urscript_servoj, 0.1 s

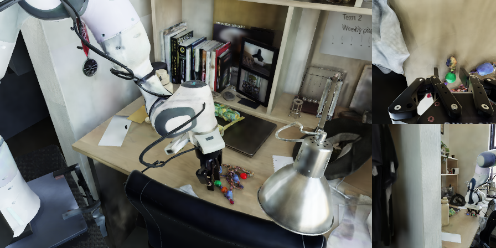R joints 1 34 -21 -125 1 166 47, 548 -232 14, 9 -22 -97, 90 43 -2, 46. Camera 124 -683 683, 46 67 -58, 82 -57 0
servoj([0.0181, 0.5919, -0.3614, -2.1760, 0.0128, 2.8965, 0.8179])
rq_move(122)

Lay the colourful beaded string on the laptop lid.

servoj([0.0131, 0.5892, -0.3541, -2.1830, 0.0237, 2.9119, 0.8120])
rq_move(239)
